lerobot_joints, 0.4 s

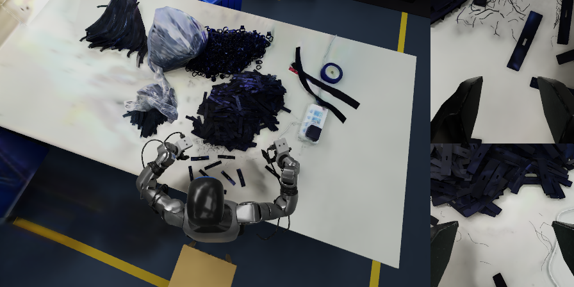R joints -16 -56 -33 -18 31 75 46, 290 -280 156, 71 30 -64, 35 -93 -5, 82. L joints -63 61 -35 -17 -14 79 -66, 290 125 102, 17 -40 -90, -89 -45 4, 49. Camera -14 -26 1133, 32 0 -95, -2 -100 -1
{"right_j1.pos": -16.3, "right_j2.pos": -56.5, "right_j3.pos": -32.9, "right_j4.pos": -18.2, "right_j5.pos": 31.3, "right_j6.pos": 74.7, "right_j7.pos": 46.4, "right_grip.pos": 100, "left_j1.pos": -62.6, "left_j2.pos": 60.6, "left_j3.pos": -34.6, "left_j4.pos": -16.7, "left_j5.pos": -14.4, "left_j6.pos": 78.7, "left_j7.pos": -65.8, "left_grip.pos": 59}

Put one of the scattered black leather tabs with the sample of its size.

{"right_j1.pos": -16.3, "right_j2.pos": -56.5, "right_j3.pos": -32.9, "right_j4.pos": -18.2, "right_j5.pos": 31.3, "right_j6.pos": 74.7, "right_j7.pos": 46.4, "right_grip.pos": 100, "left_j1.pos": -84.1, "left_j2.pos": 37.3, "left_j3.pos": -74.4, "left_j4.pos": -1.1, "left_j5.pos": -3.6, "left_j6.pos": 74.8, "left_j7.pos": -70.6, "left_grip.pos": 58}
